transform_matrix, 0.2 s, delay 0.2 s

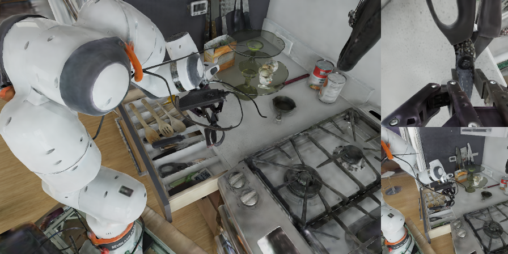R 486 -11 66, 16 -34 -93, -53 76 -37, 24. Camera -89 -359 779, 52 41 -75, 62 -78 0
matrix: -0.833 -0.530 0.162 0.486 -0.551 0.762 -0.340 -0.011 0.056 -0.372 -0.927 0.066; gripper: 0.024

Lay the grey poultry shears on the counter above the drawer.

matrix: -0.741 -0.643 0.196 0.550 -0.671 0.719 -0.180 -0.025 -0.025 -0.265 -0.964 0.052; gripper: 0.000
